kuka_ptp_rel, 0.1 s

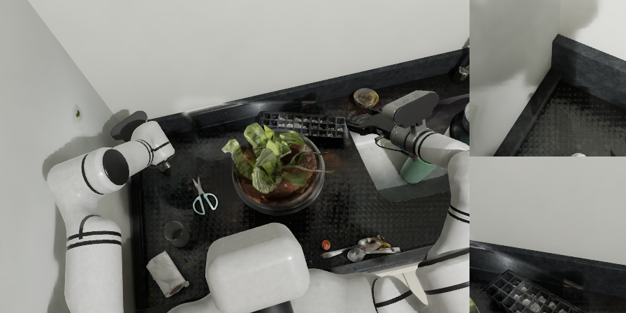R joints 7 111 -49 -115 -128 -85 152, 431 -326 246, 79 21 -57, 27 -96 2, 62. L joints -96 -88 29 -56 78 -32 -96, 545 258 111, 47 28 -84, 49 -87 -1, 52. Camera 1 1 960, 49 1 -87, -18 -98 -11

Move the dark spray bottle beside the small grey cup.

L: PTP_REL {A1 0.76, A2 -0.89, A3 0.06, A4 1.19, A5 0.20, A6 0.19, A7 -0.04}
L: GRIP(51.9)
